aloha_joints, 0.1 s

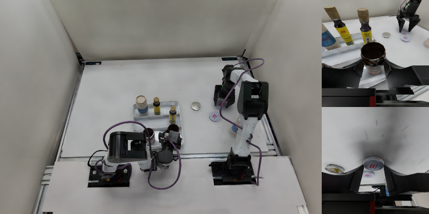R joints -3 123 91 -57 0 11, 370 -320 17, 0 0 -100, -25 -97 0, 62. L joints -87 112 26 78 -68 -9, 176 -18 68, 95 -31 -6, -31 -95 1, 61. Camera -189 35 950, 51 1 -86, -2 -100 -2
[-1.512, 1.958, 0.456, 1.353, -1.179, -0.152, 0.71, -0.060, 2.151, 1.587, -0.999, -0.003, 0.194, 0.72]

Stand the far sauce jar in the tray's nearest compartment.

[-1.514, 1.962, 0.457, 1.335, -1.191, -0.156, 0.24, -0.060, 2.151, 1.585, -0.999, -0.003, 0.192, 0.24]
